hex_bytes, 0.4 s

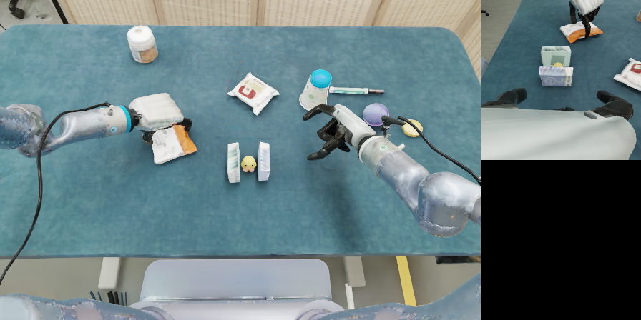R 153 595 393, -85 53 -1, -1 0 100, 90, tips -18 81 126, -32 158 127, -32 79 86, -47 75 74, -63 69 70. L -163 697 461, -1 100 1, 92 0 40, 78, tips 4 82 126, 20 148 138, 27 73 101, 42 71 88, 56 65 74. Camera 708, 2 87 49, 100 -2 0

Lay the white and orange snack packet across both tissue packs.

8008008008008008000EA8008008008008008008008008008008008008008008007EB8017AF7EE7EC7EDB14800800800800800800800800800800800800800800800
